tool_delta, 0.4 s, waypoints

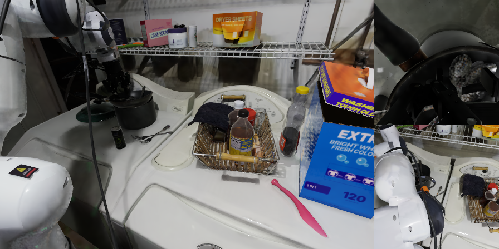R -328 337 877, 10 100 -3, 53 -3 85, 51. Camera 463, -3 51 86, 100 6 0

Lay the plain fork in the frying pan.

R470486446501501486490
